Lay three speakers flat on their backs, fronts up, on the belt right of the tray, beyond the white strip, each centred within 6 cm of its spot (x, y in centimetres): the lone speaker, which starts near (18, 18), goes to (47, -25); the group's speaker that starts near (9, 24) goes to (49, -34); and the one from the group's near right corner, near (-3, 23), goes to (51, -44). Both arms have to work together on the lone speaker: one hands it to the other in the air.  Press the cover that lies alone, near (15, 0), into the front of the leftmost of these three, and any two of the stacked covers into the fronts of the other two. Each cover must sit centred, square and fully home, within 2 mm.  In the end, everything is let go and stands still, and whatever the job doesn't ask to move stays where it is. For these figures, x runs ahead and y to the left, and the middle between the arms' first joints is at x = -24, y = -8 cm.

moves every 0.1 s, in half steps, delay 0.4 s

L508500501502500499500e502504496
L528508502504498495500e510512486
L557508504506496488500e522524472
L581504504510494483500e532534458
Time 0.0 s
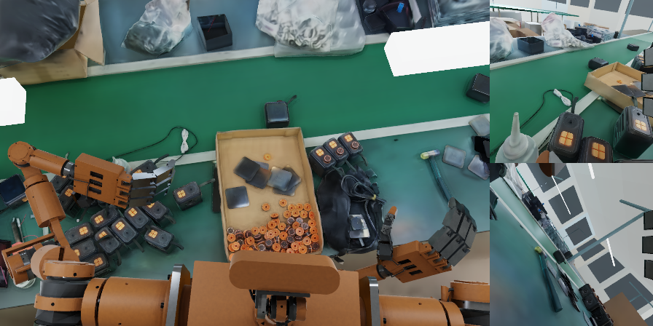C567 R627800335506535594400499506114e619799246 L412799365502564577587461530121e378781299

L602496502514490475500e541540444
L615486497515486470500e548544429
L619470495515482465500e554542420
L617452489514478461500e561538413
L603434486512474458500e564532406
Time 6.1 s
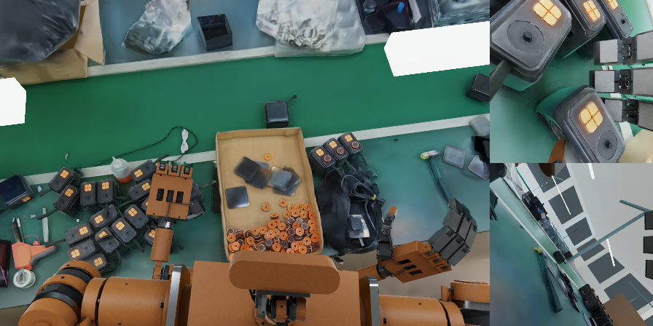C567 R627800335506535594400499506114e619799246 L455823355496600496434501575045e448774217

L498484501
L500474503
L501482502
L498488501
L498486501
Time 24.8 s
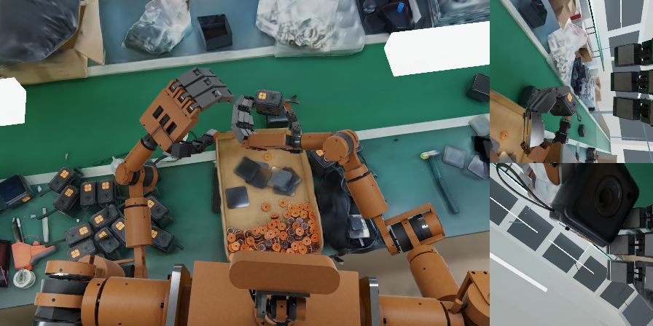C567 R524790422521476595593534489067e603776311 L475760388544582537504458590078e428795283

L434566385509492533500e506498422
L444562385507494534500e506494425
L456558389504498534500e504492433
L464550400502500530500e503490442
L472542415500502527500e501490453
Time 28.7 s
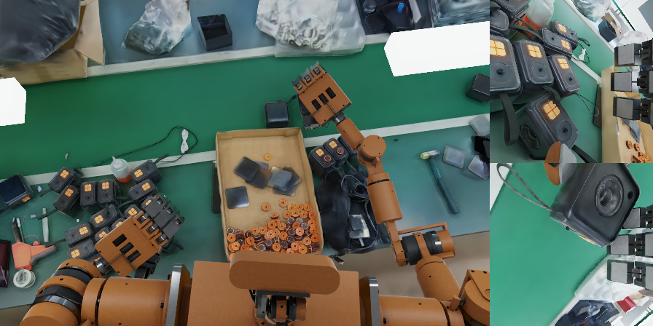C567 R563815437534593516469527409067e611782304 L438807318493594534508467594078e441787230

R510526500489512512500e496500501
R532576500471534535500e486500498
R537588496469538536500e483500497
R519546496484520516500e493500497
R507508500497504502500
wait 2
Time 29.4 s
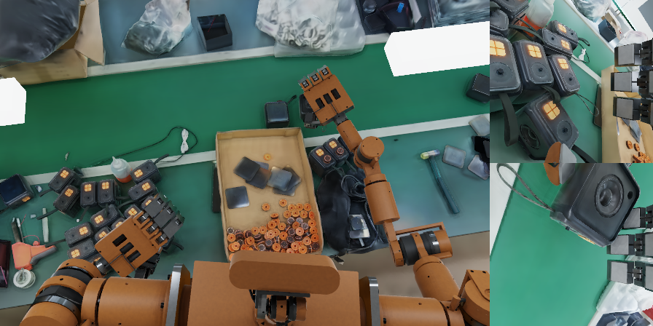C567 R567824437520598500453510412067e609782304 L438807318493594534508467594078e441787230

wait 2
R500506500
R500510500
R497512500
R499518498
R497514500
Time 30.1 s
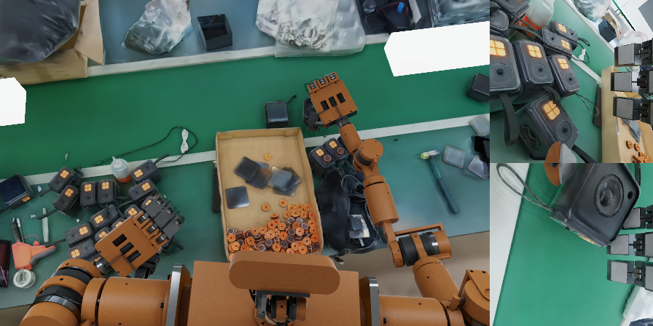C567 R568829437516599495448504415067e609782304 L438807318493594534508467594078e441787230

R497510500
R497508500500500503508
R499506498500500503508
R500502500500500500516
R500500500500500500517
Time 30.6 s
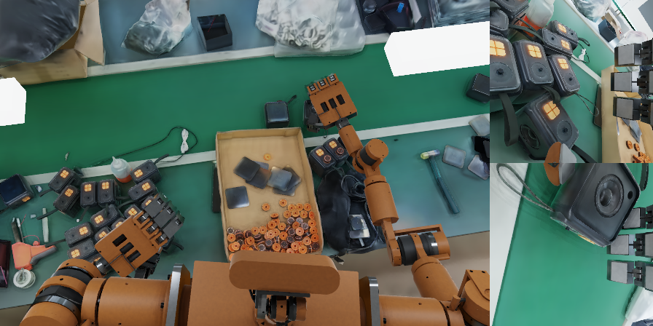C567 R569832437516599495448504415067e607781304 L438807318493594534508467594078e441787230

hold
hold
hold
hold
hold
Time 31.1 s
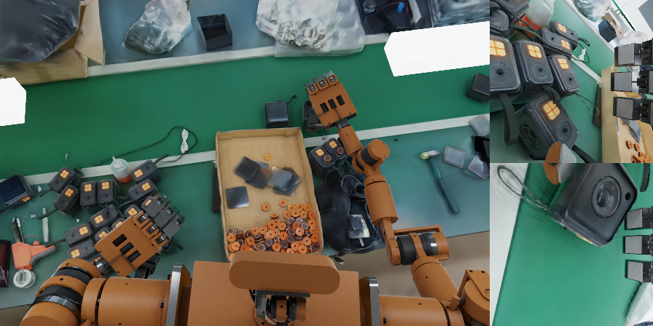C567 R569833437515599495448504415089e607781304 L438807318493594534508467594078e441787230

R499494498500500500511
R500490497500500500511
R500480497
R499474496
R505476497
R507476495
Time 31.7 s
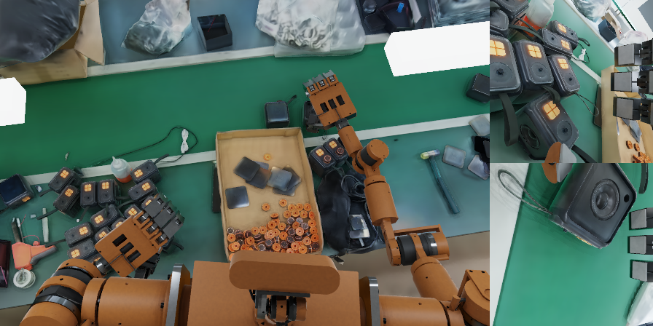C567 R568832437514599495448503415098e607781304 L438807318493594534508467594078e441787230

R505474494
R504478495
R500486497
R500492497
R500496500
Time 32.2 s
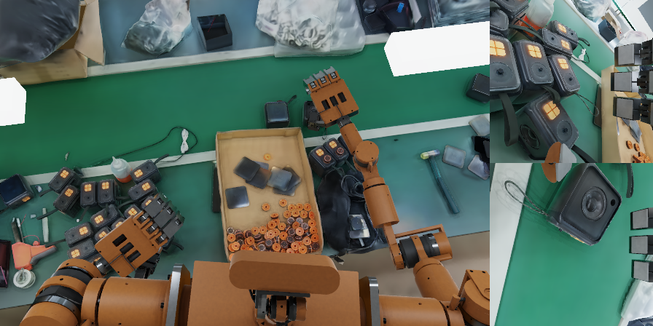C567 R568825435514599495448503415098e609783302 L438807318493594534508467594078e441787230

hold
hold
hold
R500494497502498496500e497502495
R498482490507488483500e503506490
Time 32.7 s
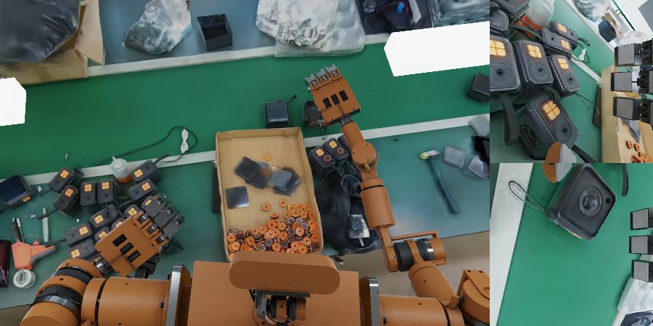C567 R569822435515599495448504415098e605784300 L438807318493594534508467594078e441787230

R493468480516478467500e513512484
R490456468524468454500e522518475
R483446455530460445500e527522469
R477442443536456436500e531524464
R469440431539454434500e534524461
R460438423540452435500e533522460
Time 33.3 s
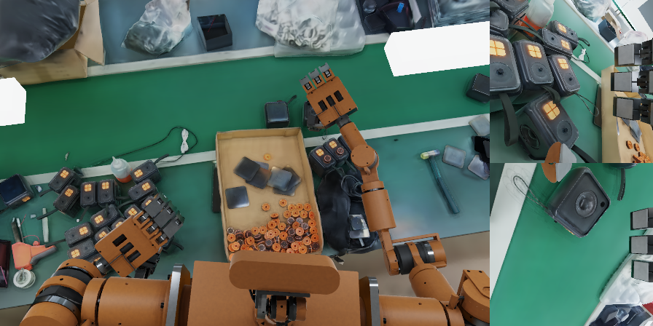C567 R567816432532595506460519410098e607785298 L438807318493594534508467594078e441787230

R460446416540454438500e531518461
R458452412536458443500e530516462
R463464419530464452500e524512468
R472476436525472466500e519508475
R482488461513484481500e513506484
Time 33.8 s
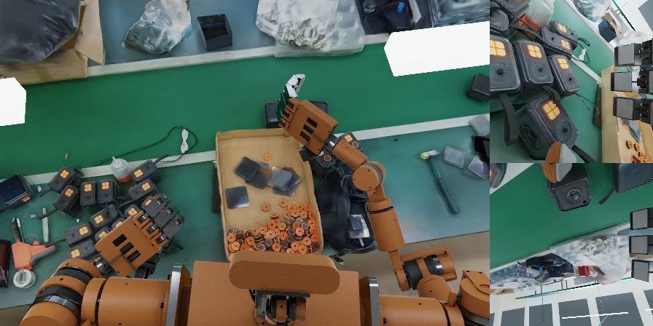C567 R559799415564553556522557421098e614791289 L438807318493594534508467594078e441787230

R492494486504494492500e504502495
hold
hold
hold
hold
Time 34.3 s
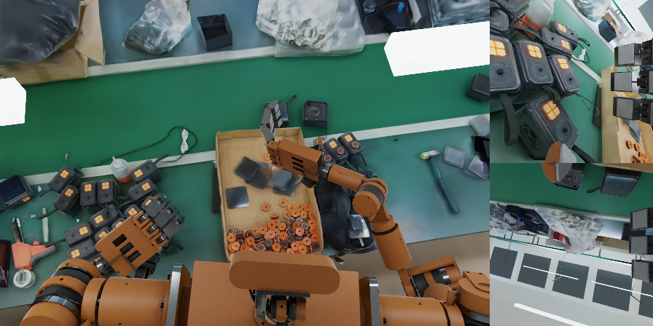C567 R551792399559517579559558444098e619794282 L438807318493594534508467594078e441787230

R494500485505494494500e504502492
R476502448516480474500e512508475
R458504405526464457500e520512459
R449506379532456451500e523512450
R454506383529460458500e523510452
R471506420519472472500e517506469
R487504465508488487500e508502487
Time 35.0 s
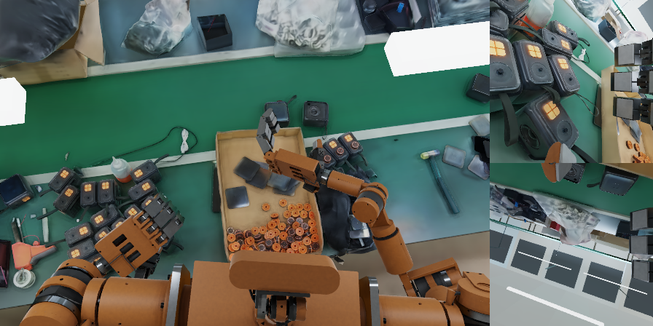C567 R548791392551502586571555456098e621795279 L438807318493594534508467594078e441787230

R498502494
hold
hold
hold
L497508500496500505500
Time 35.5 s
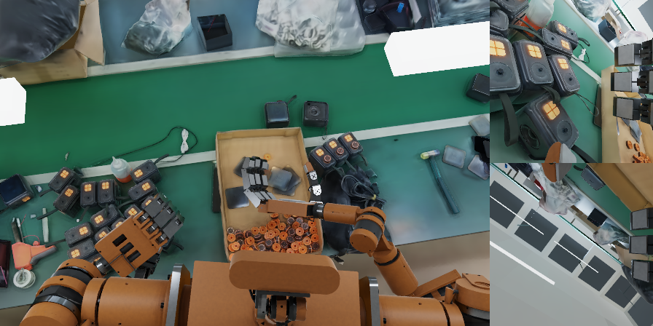C567 R539793371525475594592537486098e625797270 L438807318493594534508467594078e441787230

L497516500491502511500
L494522499489502515500e466494465
L494526499488504518500e457492459
L497526495487504516500
L496524498492502510500
L497526500496500505500
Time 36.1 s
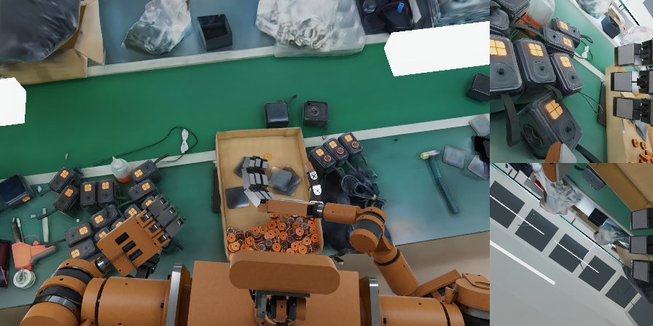C567 R539793371525475594592537486098e625797270 L438809318488594531510470595078e440787229

L500516500e480494482
L500514500e475494478
L499518498
L500516500
L500516500
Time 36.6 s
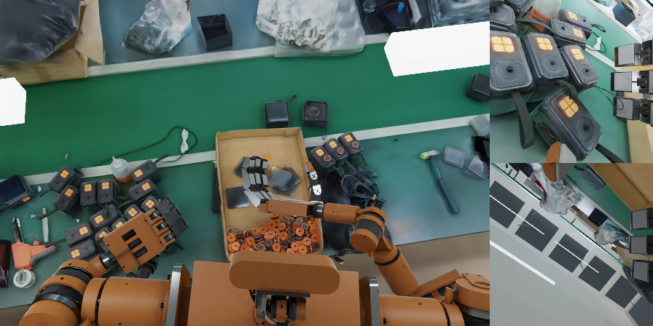C567 R539793371525475594592537486098e625797270 L437815318479595524514479597078e435786224

L500516500e485496489
L500514500e481496487
L500508497
L502504499500500500488
L500506500500500500488
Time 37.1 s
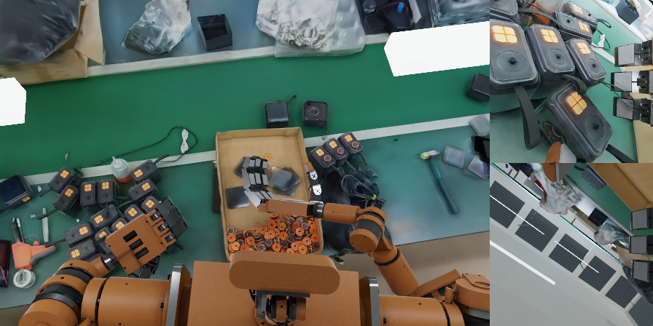C567 R539793371525475594592537486098e625797270 L436820318479595524514479597078e432786222

L500504500500500500489
L500500500500500500486e484496492
L500500503500500500491e483496490
L501500502500500500488
hold
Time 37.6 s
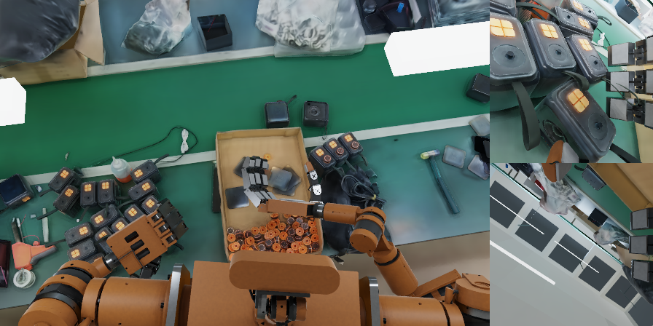C567 R539793371525475594592537486098e625797270 L437821318479595524515478597059e430785220

hold
L500492503
L500482503
L501476502
L501474502e489496491
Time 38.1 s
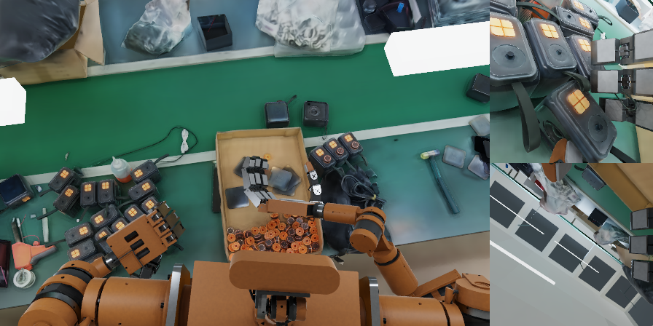C567 R539793371525475594592537486098e625797270 L437821318479595524514478597040e428785219

L501484502e487496492
L501494502
hold
hold
hold
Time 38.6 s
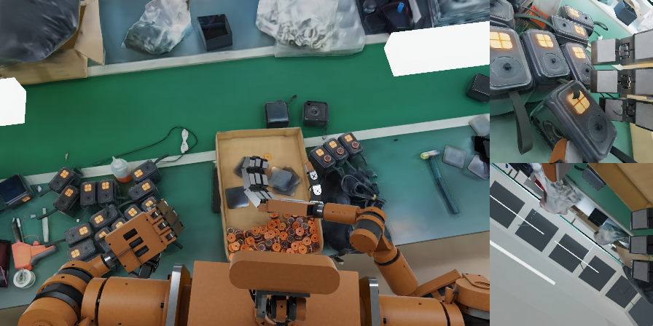C567 R539793371525475594592537486098e625797270 L437817319479595524514479597040e427785218

hold
L510476498506514498500e477510509
L529432482521546495500e428528533
L535406463533568494500e396536554
L520428462525558497500e412526549
L503470480512526499500e457512525
L499494496503506500500
hold
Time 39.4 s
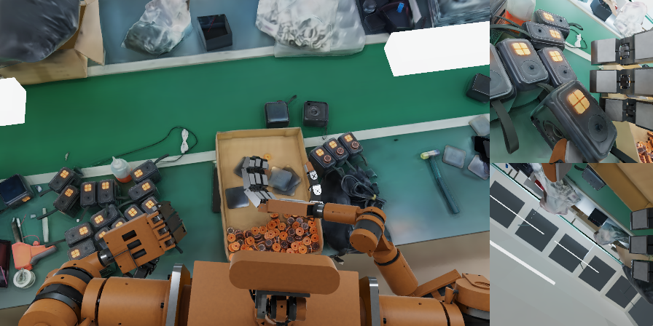C567 R539793371525475594592537486098e625797270 L441808316488592536534470589040e419787221

hold
hold
hold
L508492526504496495500e506506513
L532472587509488481500e521522547
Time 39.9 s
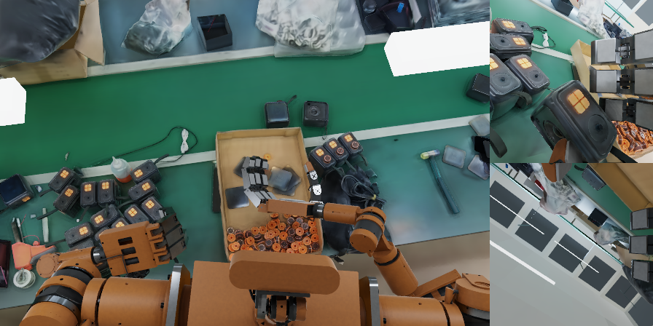C567 R539793371525475594592537486098e625797270 L442801312496589545550463579040e409790227

L559448654513480469500e535534588
L578424692514478461500e544536615
L588412688512482462500e545528623
L584416654508488470500e539516607
L557440595505494482500e525506570
L520476535501498494500e510502528
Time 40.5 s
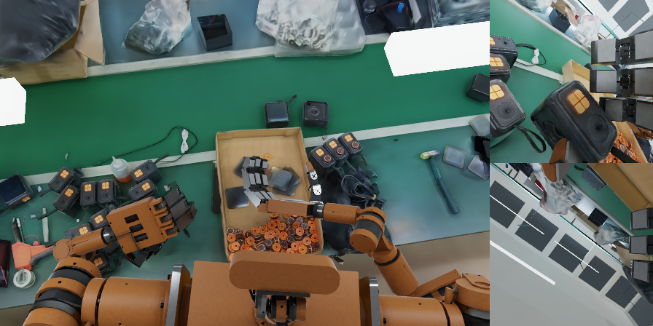C567 R539793371525475594592537486098e625797270 L451794334505586551534451580040e413794238

L505494507
hold
hold
hold
L504498509500500497500e503500505
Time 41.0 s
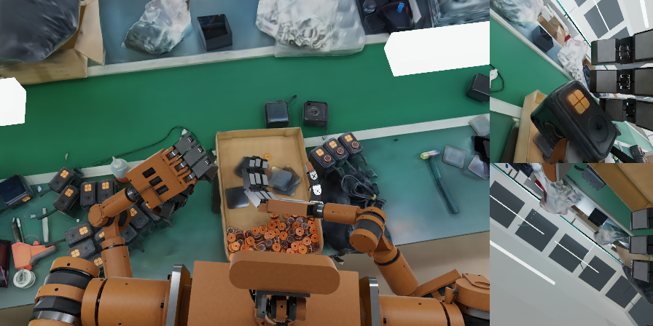C567 R539793371525475594592537486098e625797270 L465779361517581556518442579040e420798258

L513496535497496492500e509500520
L524492569492490489500e515500538
L539490597488488486500e521498554
L557490616484488484500e525494570
L575494628481488487500e530488581
L594500630480488492500e532482587
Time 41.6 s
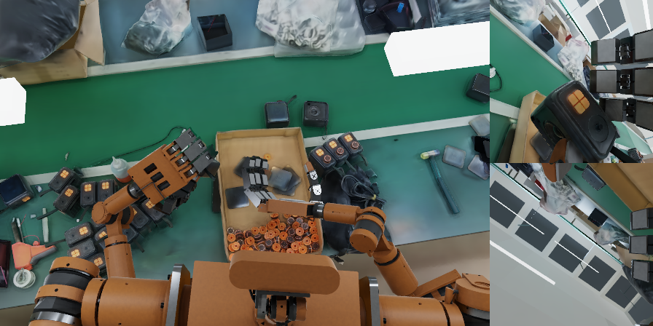C567 R539793371525475594592537486098e625797270 L467779366518582555514443581040e422798261

L607506621477488499500e532476587
L620510609477492506500e532468590
L617516594482492515500e529464587
L616518578485492520500e529460583
L601520561487494524500e526458575
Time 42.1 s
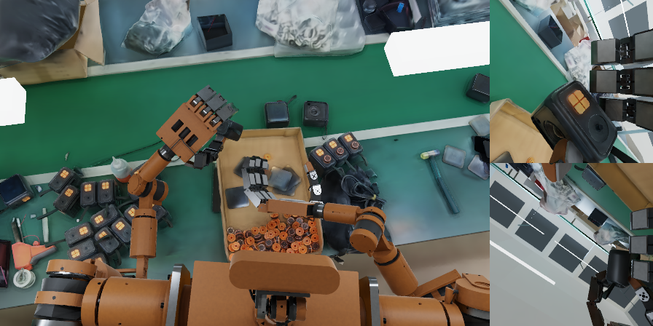C567 R539793371525475594592537486098e625797270 L486779398521588543499457590040e429795280

L581518549491494526500e522458566
L558518537496494525500e517464549
L537510528499494520500e512472538
L520504515499496513500e508484521
L506502505e503494508
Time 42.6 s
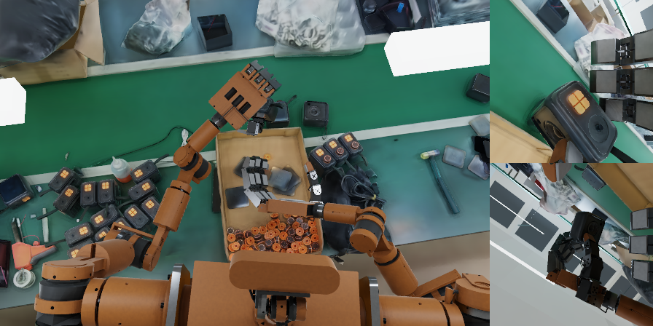C567 R539793371525475594592537486098e625797270 L515785419503596529498471596040e436786301

hold
hold
hold
hold
hold
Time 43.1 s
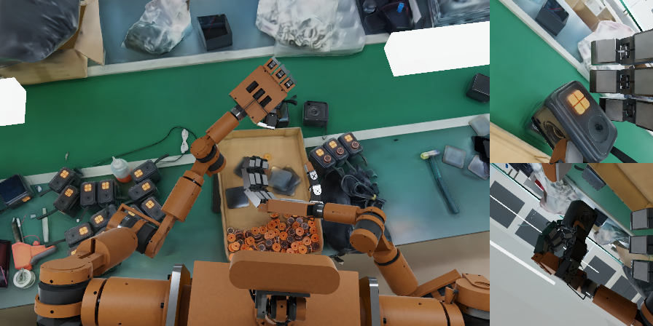C567 R539793371525475594592537486098e625797271 L522787424491596527498473596040e438780308

R497500510e497500507
R487502534500500503500e486496525
R472506561e470492548
R457504581e457484567
R448500593e449478577
R443498596e445470578
R442492587e445466575
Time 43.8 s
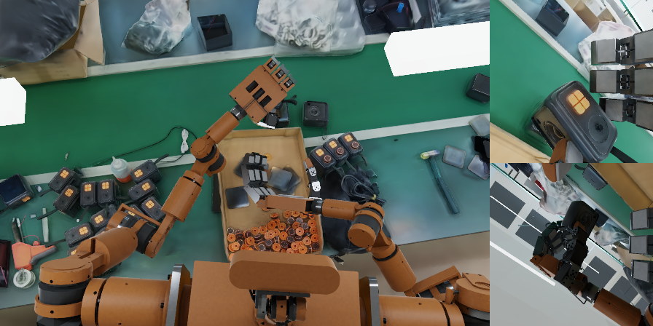C567 R538793376525475594592537485098e623796275 L522787424490596527498473596040e438780308

R448494573e453466562
R456492555e461470549
R473494531e476480529
R490496510e491492511
hold
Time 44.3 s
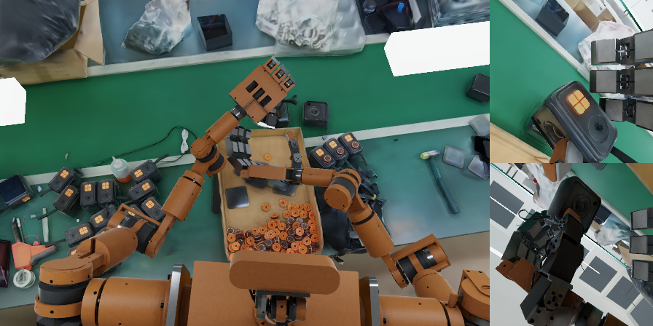C567 R524794400525475594591538485098e610789293 L522787424490596527498473596040e438780308

hold
hold
hold
R504500509499500496500
R509500516498498494500
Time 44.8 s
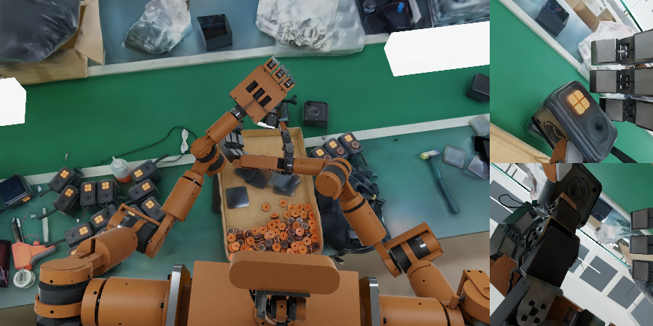C567 R520792406526475593591538485098e606785299 L522787424490596527498473596040e438780308

R512498521498498494505
R513498525500498493505
R513498525499498491500
R508498514
R506498515
R509498523498500497500
R512498524 Le489500505
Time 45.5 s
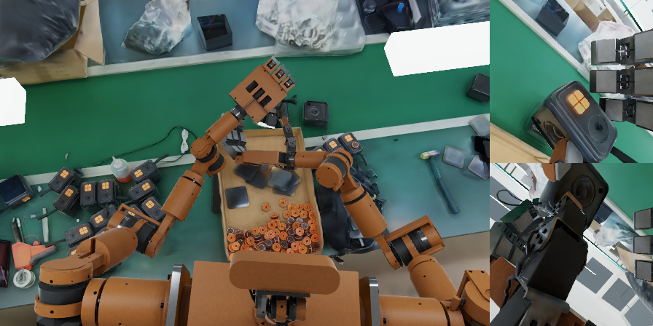C567 R521792410523475594593533486102e606782303 L522787424490596527498473596040e438780308

R508496521 Le487500506
R506498525
R505498521
R505498518
R504498519
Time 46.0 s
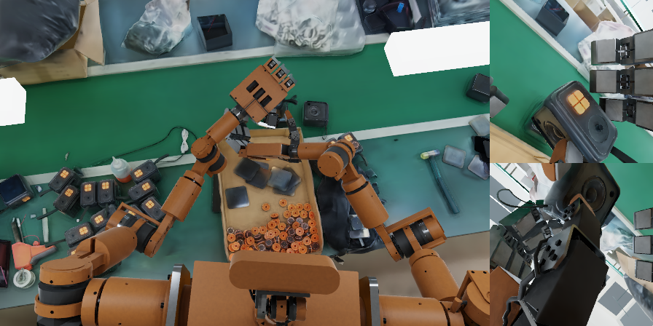C567 R524792416522476595594530486102e606779308 L523787424491596527498473596040e438780308

R502498513502500499480
R499498506502500499480
R497500502500500500487
R497500502500500500483
hold
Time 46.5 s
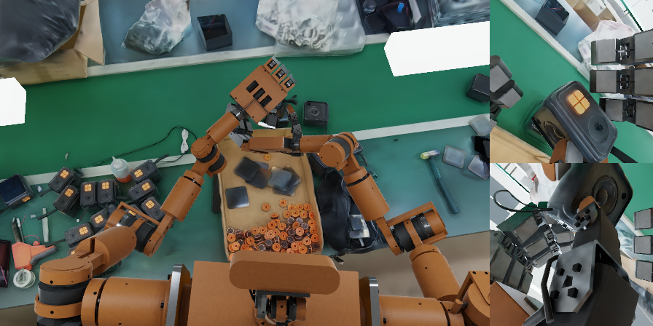C567 R526792421521476595595529486091e606776311 L522787424491596527498473596040e437780309

hold
L500500500500500500513e489498505
L500500500500500500513e489498505
hold
hold
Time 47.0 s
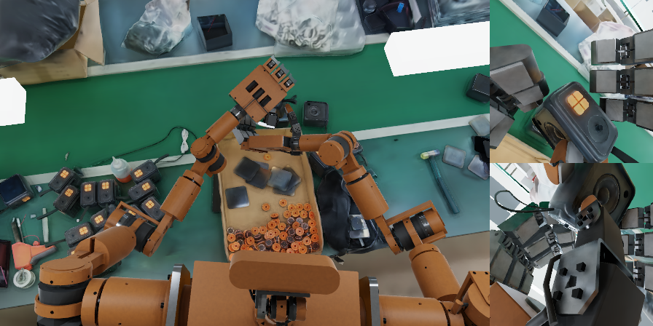C567 R525792421522476595595529486065e605775312 L522787424490596527498473596040e437780309

hold
hold
L500500500500500500523
L500498500500500500523
L497486500500500500511
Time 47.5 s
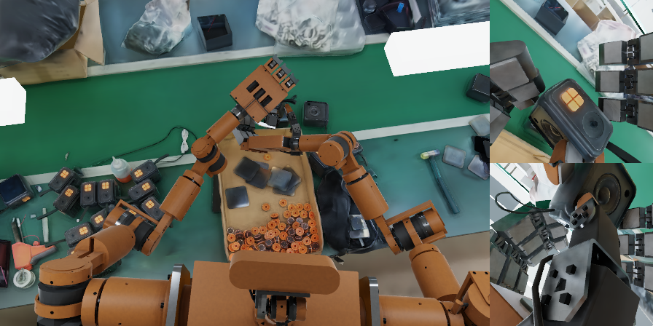C567 R525792421521476595595529486065e605775312 L523787424491596527498473596052e436780309

Re489502495 L497476500
Re489502495 L496474501
L496480501
L496480501
L497482500
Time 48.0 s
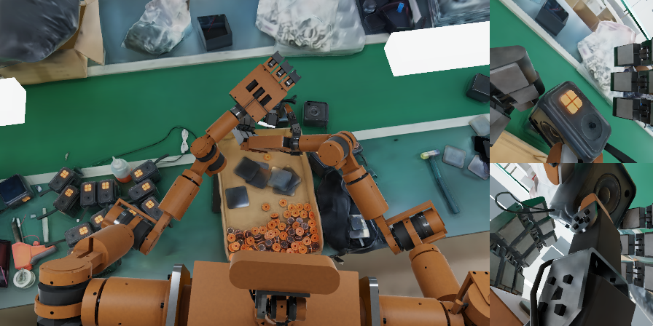C567 R525792421521475595595529486065e605775312 L522785424491596527498473596078e435780310

L497482500
L497484500
L497486500
L497490500
L498490501
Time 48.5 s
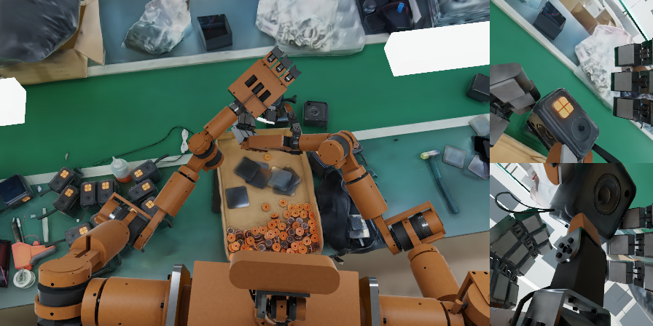C567 R525791422521475594595529486065e604775312 L521780424491596527498473596079e431779313

L500490500
L499490498
L497492500
L498492501
L500494500
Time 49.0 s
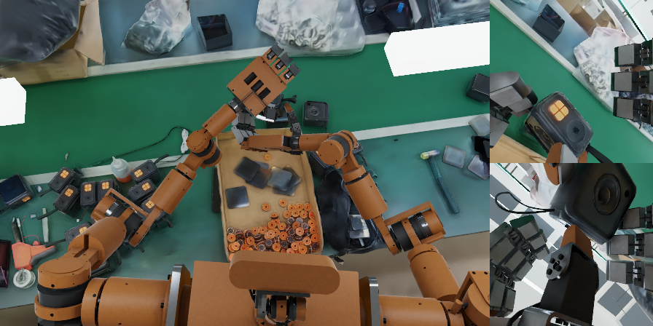C567 R525791422521475594595529486065e604775312 L521776424491596527498473596079e428778315

L500494500
L499494498
L499494498
L500494500
L500494500
